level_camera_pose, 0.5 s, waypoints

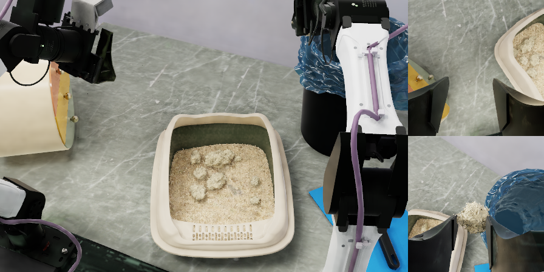R 186 545 818, -22 42 88, 97 -1 24, 39. L -217 627 783, 49 59 64, 80 -1 -60, 60. Camera 903, -1 73 69, 100 2 0
R546636454478542588597499524039 L446657446549559564580499440060

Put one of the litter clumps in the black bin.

R575651473482547586598501520000
